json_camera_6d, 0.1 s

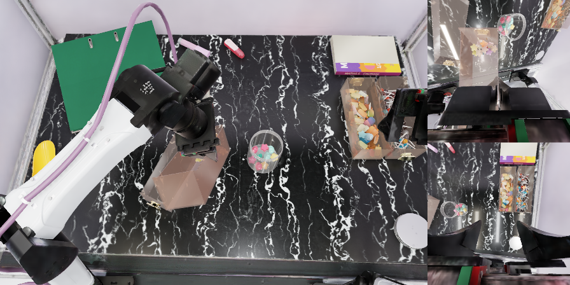R 390 -39 674, -6 -35 93, 100 -1 6, 87. L -1 21 654, 36 23 90, 93 -18 -33, 2. Camera 850, -2 -42 -91
{"right": {"position": [0.390, -0.039, 0.674], "rotation": [0.012, -0.935, -0.354, 0.998, -0.009, 0.057], "gripper": 0.087}, "left": {"position": [-0.001, 0.021, 0.654], "rotation": [-0.091, -0.956, 0.277, 0.927, -0.183, -0.326], "gripper": 0.002}}

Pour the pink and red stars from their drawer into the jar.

{"right": {"position": [0.390, -0.039, 0.674], "rotation": [0.012, -0.935, -0.356, 0.998, -0.010, 0.058], "gripper": 0.087}, "left": {"position": [0.084, 0.014, 0.633], "rotation": [-0.231, -0.892, 0.388, 0.776, -0.409, -0.480], "gripper": 0.000}}
